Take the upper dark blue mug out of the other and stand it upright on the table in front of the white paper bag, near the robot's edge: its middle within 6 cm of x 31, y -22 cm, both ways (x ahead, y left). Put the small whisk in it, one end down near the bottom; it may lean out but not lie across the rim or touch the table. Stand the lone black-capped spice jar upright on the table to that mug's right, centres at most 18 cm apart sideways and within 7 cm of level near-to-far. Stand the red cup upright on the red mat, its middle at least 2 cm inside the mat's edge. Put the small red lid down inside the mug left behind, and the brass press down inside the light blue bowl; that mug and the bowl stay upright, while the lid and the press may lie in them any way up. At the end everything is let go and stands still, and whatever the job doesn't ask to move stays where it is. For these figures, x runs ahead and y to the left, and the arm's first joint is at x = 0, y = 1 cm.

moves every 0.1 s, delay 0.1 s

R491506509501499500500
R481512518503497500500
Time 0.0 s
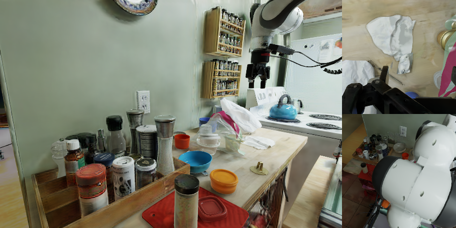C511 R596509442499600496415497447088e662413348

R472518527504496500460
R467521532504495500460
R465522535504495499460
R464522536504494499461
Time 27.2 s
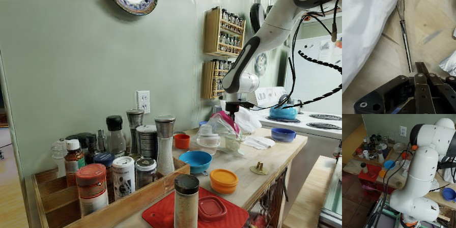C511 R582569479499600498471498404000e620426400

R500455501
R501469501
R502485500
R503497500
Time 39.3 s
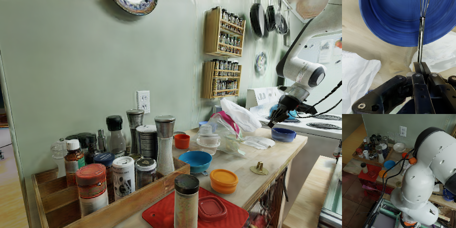C511 R626556460445584505485497401006e651412379

R510506514503500499495
R510506513503500499495
R510506513503500499495
R509505512503500499516
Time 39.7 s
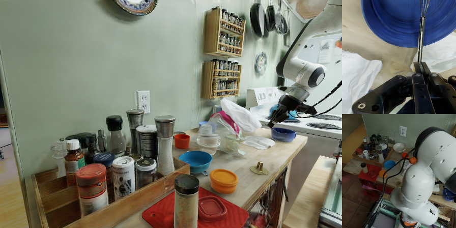C511 R626556460445583506485498401006e651413380

R507504509502500499516
R504502505501500499515
R500499502501500500506
R497497500
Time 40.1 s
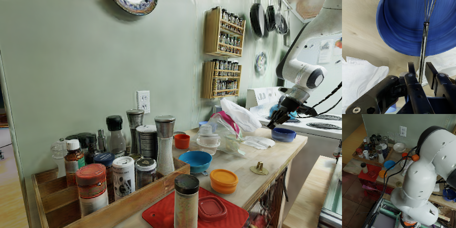C511 R629558463447584507485499401022e649413383

R497496499
R497496499
R497496498
R497496498
R497496499
R498497499
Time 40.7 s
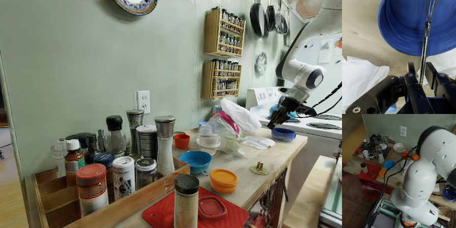C511 R628558463446584508486500401022e649413384

R499498498
R500499497
R500500497
R500500497
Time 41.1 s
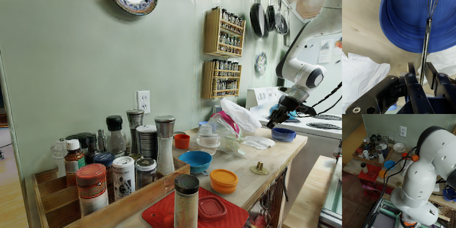C511 R628557464446584508486500401022e649413383

R500500498
hold
hold
hold
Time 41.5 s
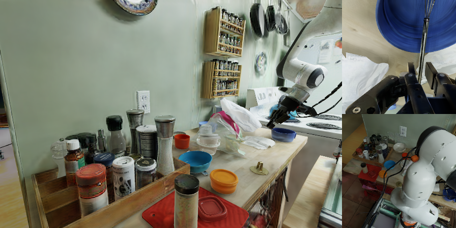C511 R628557463446583508485500401022e650413382

hold
R503491500
R504480500
R506467499499500494500
R506456499498500489500
R497455491499499487500
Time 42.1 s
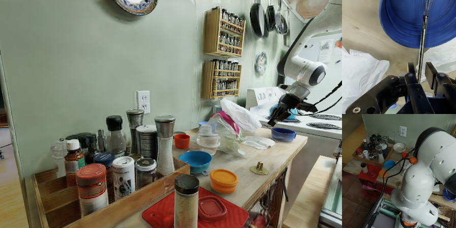C511 R629553463448585506486499401022e652412377

R487459484501498487500
R478473474502497489500
R474486467502496491500
R473495464501495491500
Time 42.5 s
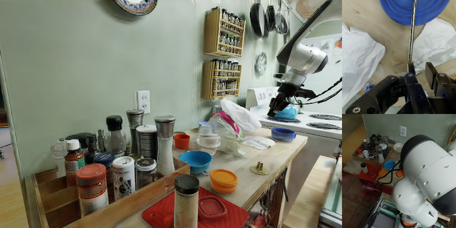C511 R625541460458591504489500401022e658411362

R473500464501494491500
R473502465501494491500
R472502466501494491500
R471503466501494492500
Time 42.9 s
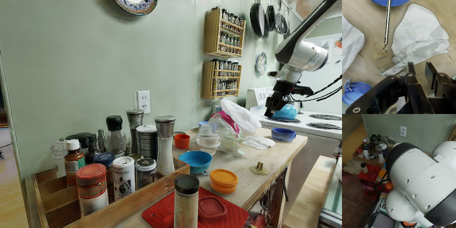C511 R616540450464593502495500400022e659412354

R470503466501494492500
R469503466502494492523
R468503466502494492523
R467504466502494492520
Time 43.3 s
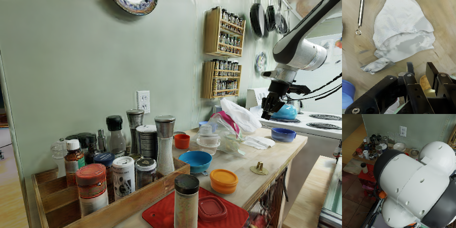C511 R607541439472596500502501400029e659413347

R467504465501494492511
R467505465501493492500
R467506465501493492500
R468508464501493492500
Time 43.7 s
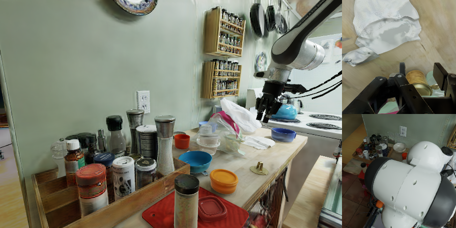C511 R597542429479598500508501400044e659414343

R469510464501493492500
R471511462501493492500
R473511461501493492500e492499502
R475512460500493492500e492499502
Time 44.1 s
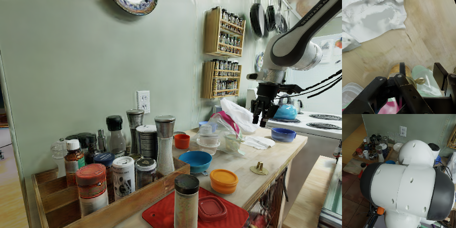C511 R589544419486599500514502401044e659414342

R476513458500493492500
R478514455499493493500
R479515452498493493500
R480516450497493493500
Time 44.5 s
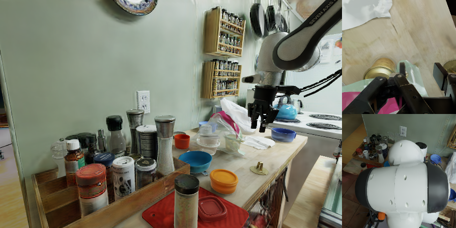C511 R583547409494600502521503402044e657414340

R481516449497493492500
R485512460496495494500
R485511462496497495500
R485509465496498497500
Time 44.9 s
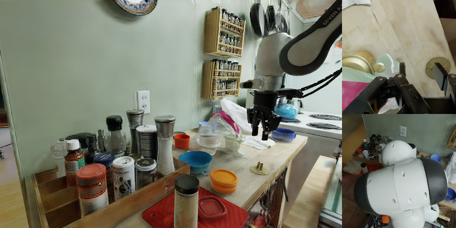C511 R580551398500600503527503404044e657414340

R484509464496499498500
R485507469496499498500
R485506472496499499500
R486505474496499500500
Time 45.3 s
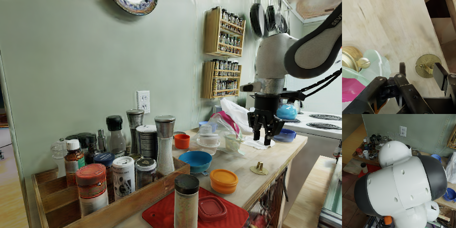C511 R579553392502600503528502404044e656414341

R486505475496500500500
R486505476496500500500
R486505477497500500500
R486505477497499500500
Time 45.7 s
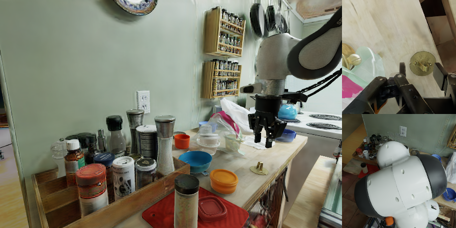C511 R578554388503600502528501404044e656414341

R486505477497499500500
R486505478496499501500
R486505481496500501500
R487504484496500501500
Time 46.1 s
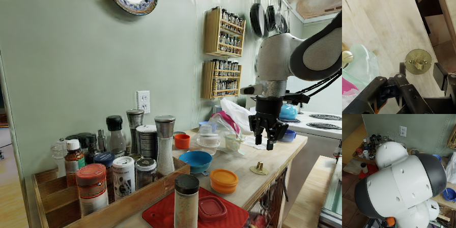C511 R577554385503600502528501404044e656414341

R488503486497500501500e490497507
R488503487497500500500e490498506
R489502487
R489502490
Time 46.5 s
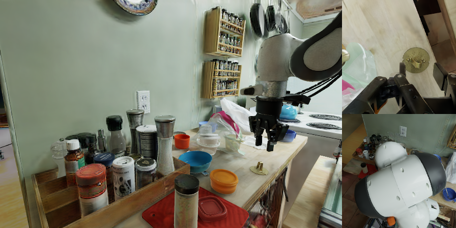C511 R577555384503600502528501404044e656414341

R491502492
R494502495
R497502497
hold
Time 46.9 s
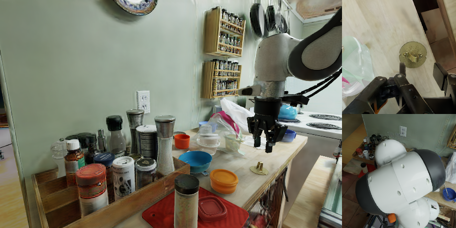C511 R574555381502600499528499404044e654414342

hold
hold
R501499501
hold
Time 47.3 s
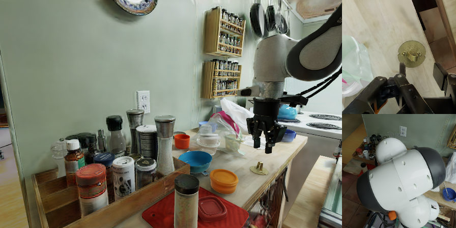C511 R574555381503600499528498404044e653413343

hold
hold
R501499501
R501499501
R501499501
R501499501
R501499501
R501499501
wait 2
R502500501
R502500500
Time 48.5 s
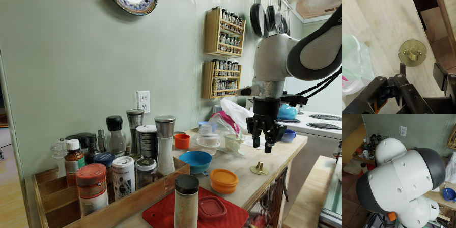C511 R574555381502600499528498404044e653413343

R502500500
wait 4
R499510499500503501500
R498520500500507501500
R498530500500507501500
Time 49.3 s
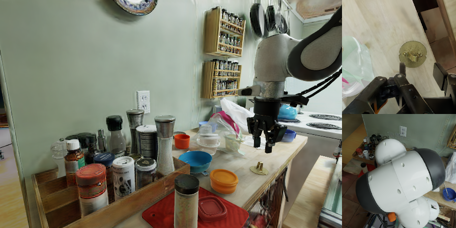C511 R574556382502600500527499404044e652413343

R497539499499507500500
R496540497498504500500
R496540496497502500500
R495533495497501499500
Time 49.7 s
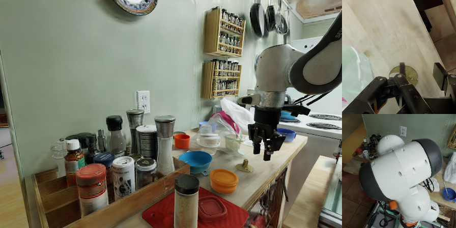C511 R575563383501600502520502402044e645413348

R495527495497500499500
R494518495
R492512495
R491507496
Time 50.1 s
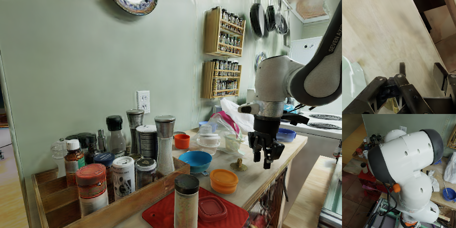C511 R576570382502600501519501402044e636412355

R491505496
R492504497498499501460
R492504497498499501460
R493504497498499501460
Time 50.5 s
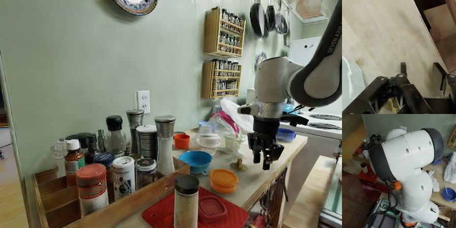C511 R575571382502600501519500402037e635412357

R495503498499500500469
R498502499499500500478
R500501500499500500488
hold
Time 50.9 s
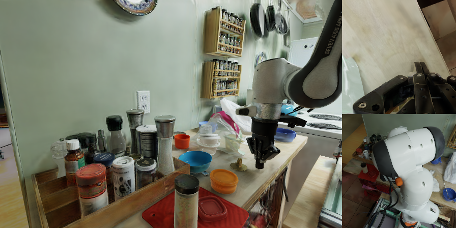C511 R573571381501600499520499402003e633412359

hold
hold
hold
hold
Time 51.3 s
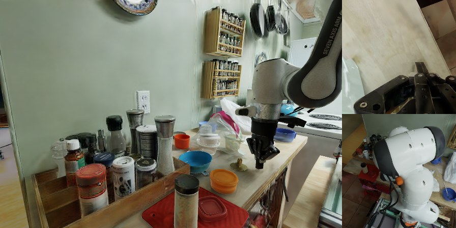C511 R573572381502600499519498402000e633413360

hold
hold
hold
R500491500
